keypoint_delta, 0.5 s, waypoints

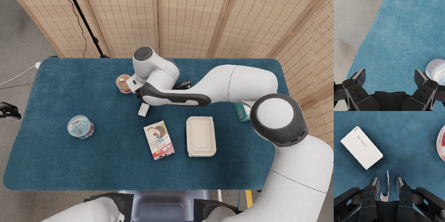R -79 832 419, 0 100 -1, -53 0 85, 32. L -606 655 215, 0 100 0, 88 0 47, 85. Camera 855, 1 93 37, 100 -1 0

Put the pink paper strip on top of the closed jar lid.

R500500500483500527517500474 L500500500
